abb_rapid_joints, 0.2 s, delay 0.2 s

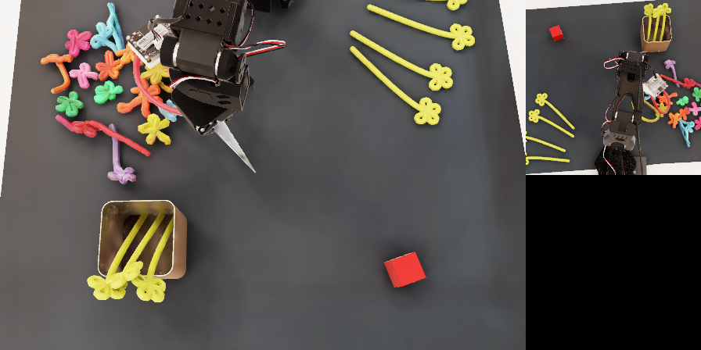R joints 12 11 -1 83 -33, 206 -48 63, -3 0 -100, -67 74 2, 15. Camera 385 14 561, -24 -1 -97, -4 100 0
MoveAbsJ [12.1,10.5,-1.2,83.0,-33.3], vmax, fine, tool0;
g_MoveTo 15.3;

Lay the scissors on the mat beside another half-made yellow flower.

MoveAbsJ [-4.7,10.5,-2.1,82.8,-47.6], vmax, fine, tool0;
g_MoveTo 0.0;
